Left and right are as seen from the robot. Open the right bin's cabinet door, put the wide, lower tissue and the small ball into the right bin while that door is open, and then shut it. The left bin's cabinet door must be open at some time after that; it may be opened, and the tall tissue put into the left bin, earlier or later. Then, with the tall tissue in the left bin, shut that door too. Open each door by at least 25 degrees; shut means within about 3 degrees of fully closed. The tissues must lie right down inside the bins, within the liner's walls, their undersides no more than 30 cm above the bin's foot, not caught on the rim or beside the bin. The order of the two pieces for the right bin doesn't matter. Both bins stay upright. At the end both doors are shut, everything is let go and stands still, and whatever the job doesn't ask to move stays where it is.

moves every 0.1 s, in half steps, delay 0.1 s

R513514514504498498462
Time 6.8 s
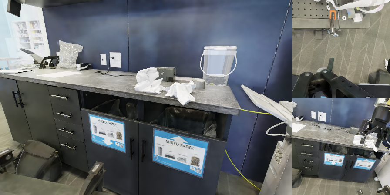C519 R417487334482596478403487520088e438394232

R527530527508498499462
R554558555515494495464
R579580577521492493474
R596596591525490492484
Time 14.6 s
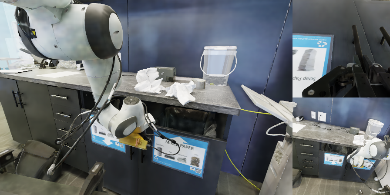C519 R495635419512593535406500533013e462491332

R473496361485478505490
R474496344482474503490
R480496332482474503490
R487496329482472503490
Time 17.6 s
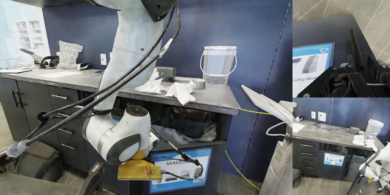C519 R492632365500598519400500498043e489470323

R509522485498504501505
R510522487
R508518494
R506516499
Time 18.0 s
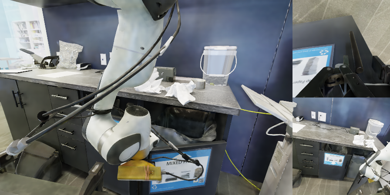C519 R492633363499598518400499499045e489470322

R506512504
R504508509
R501504508
R501500506
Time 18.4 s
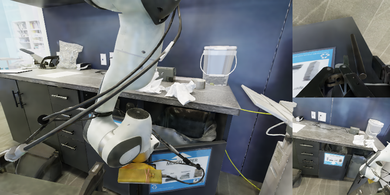C519 R493635363500598518400500500045e489471322

R498474505
R498448505504498498500
R500398504506498499500
R500354500506498499500
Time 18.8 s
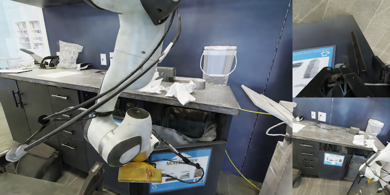C519 R493632365500598520400500501045e489468322

R499316492
R498292486504496500500
R504286485501494502500
R508286488495494504500
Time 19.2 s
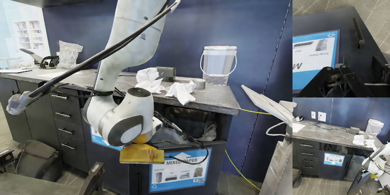C519 R496606369501597525400501500045e489447316

R530300498488490507540
R549310513482486510540
R564322527484484509540
R573330534489482505531
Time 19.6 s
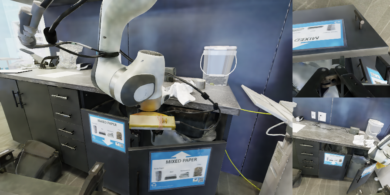C519 R504580376495598520400496495070e484426307

R579342542498480496522
R578352549505480491513
R575360557514478487500
R573362562518478486500
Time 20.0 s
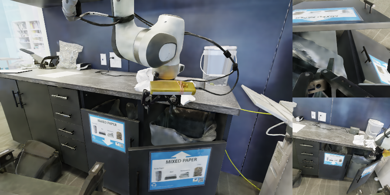C519 R516561385497597524401500488088e482417300

R578366564521472482500
R582366565521468478500
R583376560520464476500
R581386556519460474500
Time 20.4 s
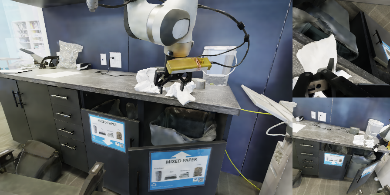C519 R529541397504593537404513476088e482413294

R566412541514464477500
R551436528509468481500
R525466513503478488500
R509486505499486494500
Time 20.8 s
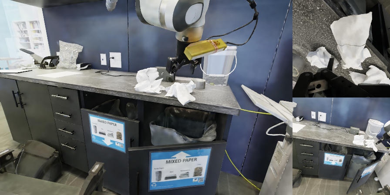C519 R540529403508589546410526464088e485412291

R498498501497490497500
R495502498496494500500
R495502498496494500500
R497502497496494500500
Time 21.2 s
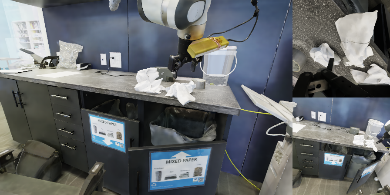C519 R539529403507589545411526462088e485412290

R497502497
hold
hold
hold
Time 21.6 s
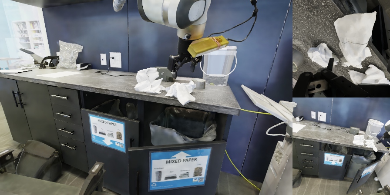C519 R539529403506589544412526461088e485412290

hold
hold
R503516512497496499500
R506534524494492501500
R509556535491490500500
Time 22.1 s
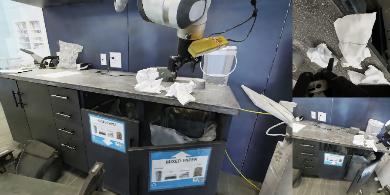C519 R539530403505590543413525458088e486414291

R512574547489488500500
R513580549493492499500
R511580550495494498500
R510574544
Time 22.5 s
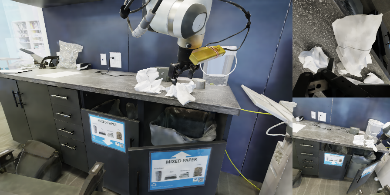C519 R540542409502592539415523452088e491422297

R510566539
R511552535
R509542531
R508526525
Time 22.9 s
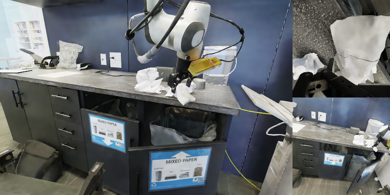C519 R540550412501592538416522451088e493428301

R508512518
R506504513502504495500
R506500508502504495500
R503500507500504496460
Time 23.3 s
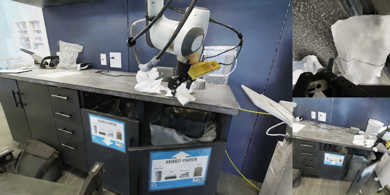C519 R541551413501592539416522451087e493430303

R503500507500504496460
R503498507501504497460
R501498506501504497460
R501498502502502499460
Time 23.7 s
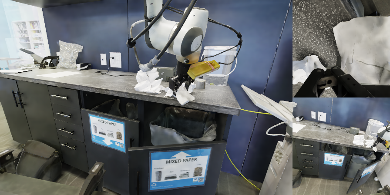C519 R541551415503592539416524452052e493430304

R500504496500502500460
R497504493498500501460
R494506492499500503460
R494506492498500501460
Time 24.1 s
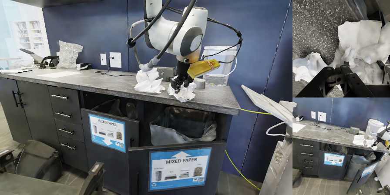C519 R542550415504592540415524453044e492430304

R494506492498500501460
R494508492
R494508492
R494508492
R494508492
R494508492
R494508492
R494508492
R494508492
R494508492
R494508492
R494508492
R494508492
R492486482
R489466474499502503490
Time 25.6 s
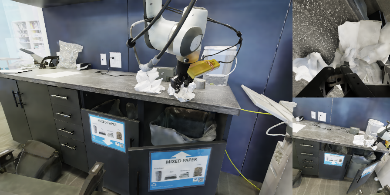C519 R542550415504592540415525453044e492429303

R472450451502510504490
R458436429502520506490
R432440399507536506490
R409448376509546507460
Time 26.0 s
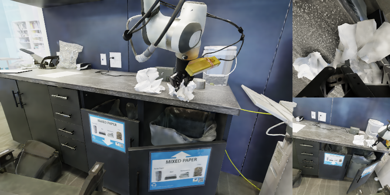C519 R538545409507591542410524464033e488422300

R387468359516554506463
R375484352521558504470
R372508361525556498478
R375524378528550494486
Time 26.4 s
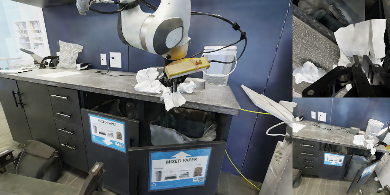C519 R525545395517586548404525490012e482415297

R399552407527548497488
R425574432527548501488
R464606468526550510488
R493632494526552515490
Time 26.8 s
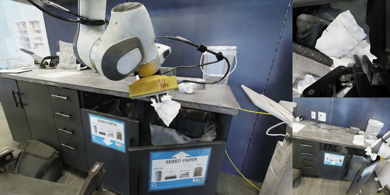C519 R510556382531579554405523521012e483422304

R512644512526550519490
R521646524526550519490
R523620527522542515490
R523594527517534510490
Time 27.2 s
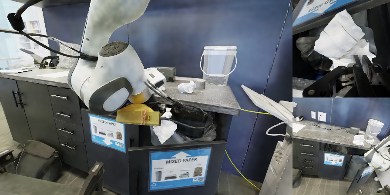C519 R510576382535576554410511543011e490440312

R521554524513522505490
R518522521509514500490e502538514
R512502519506508499490e495514509
R509494516
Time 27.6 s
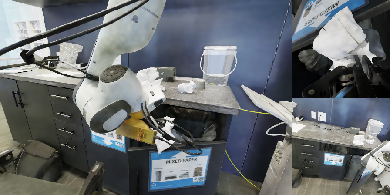C519 R512582383537575555413507549011e492449315

R506492513
R506492508
R507494506
R503496503
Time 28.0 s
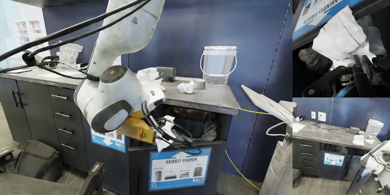C519 R513581385538574555414507550011e492449316

hold
hold
hold
hold
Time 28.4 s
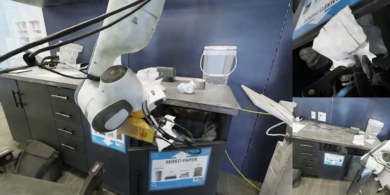C519 R513581385538574555414507550011e492449316

hold
hold
hold
R498498505495494493490
R497496508490488487490
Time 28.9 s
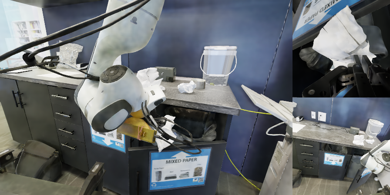C519 R513581385539574555414507551011e491449317

R494494516483480477490
R494492520480476469490
R495488524479472466490e415486550
R496486526478470464490e406486549
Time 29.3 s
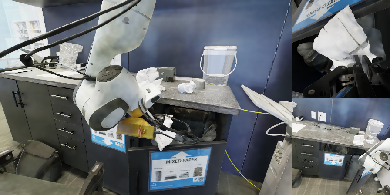C519 R511581387543573553411524540011e482449322

R496486526475470463490
R495488524473470464490
R495492524473470464490
R499494522472470466490
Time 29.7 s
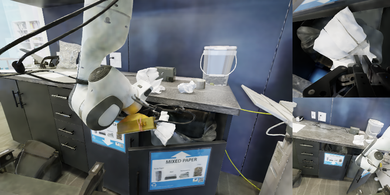C519 R509578391549570552413542526011e471449328

R503498518475474472490e428500525
R504504514477480477490e434502520
R505508507483486486490
R503510501489492494490
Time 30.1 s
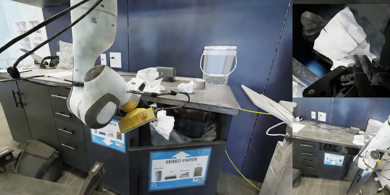C519 R509576394554567552418555514011e462449331

R506514498490494498490
R510516493491496500490
R510516493492498501490
R508516494492498501490
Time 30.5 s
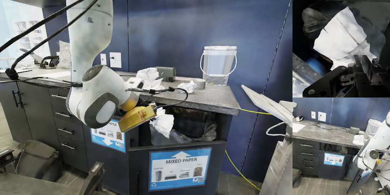C519 R509577394554567551418557512011e460449332

R506512498494498501490
R504508498
R502504499
R502504499
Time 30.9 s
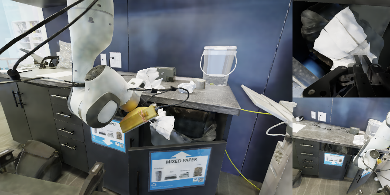C519 R509578394553568550418557509011e460449332

hold
hold
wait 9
R510506522507500497490
R521514543512502493490
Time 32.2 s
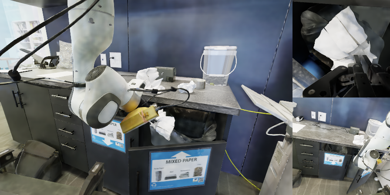C519 R510578395553568550418557510011e460452332

R535524572520504487490
R548534590525504483490e469618529
R556536600528504479490e460638528
R556536604532504478490
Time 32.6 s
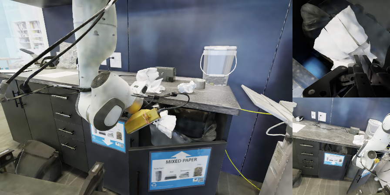C519 R516582404557562554421559515011e460460334

R542530602531500480490
R534524594530498483490
R532514584529498485490e470620500
R532508578529498487490e472612495
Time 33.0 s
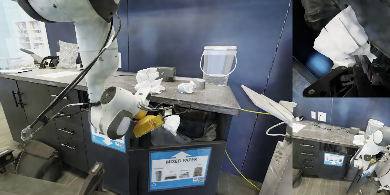C519 R524587416562550560426563523011e457478335

R525504574528496488490
R519506575525494492490
R515506570524494494490
R515506565522494495490
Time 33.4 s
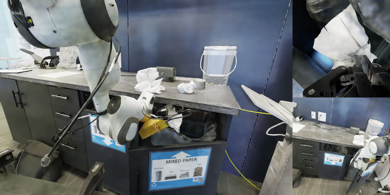C519 R528587423563542565429564528011e456489334

R514506562520494496490
R514506557518494497490
R508504544514496498490
R504502533511496500490
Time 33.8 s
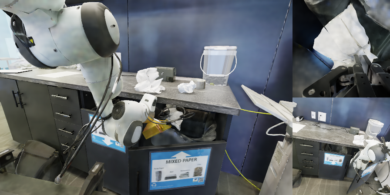C519 R531588430563536568430564532011e457498331

R497500523508496499540
R495500518504498500540
R496498515504498500540
R495498513503498501534
